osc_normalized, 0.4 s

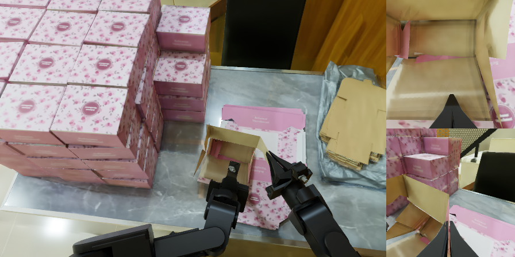R 408 -119 194, 85 52 -9, 52 -85 1, 2. L 374 -34 65, 72 -13 -68, -17 -99 0, 0. Camera 132 -3 834, 46 12 -88, 14 -99 -6

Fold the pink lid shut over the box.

[0.000, 0.000, 0.000, 0.000, 0.000, 0.000, 1.00, 0.000, -0.002, -0.002, 0.000, 0.000, 0.000, 1.00]
